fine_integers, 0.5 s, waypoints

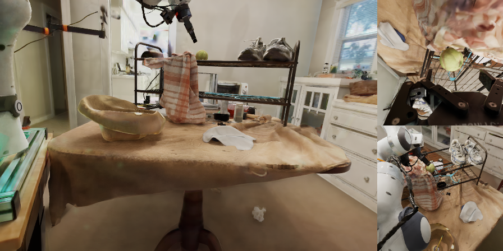R 729 309 412, 38 -27 -88, 56 83 -1, 85. Camera 189 -663 238, 47 85 -23, 88 -47 6
72880,30928,41245,7800,25526,-2056,8480

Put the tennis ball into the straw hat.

76467,28702,33951,7675,25519,-1977,8480
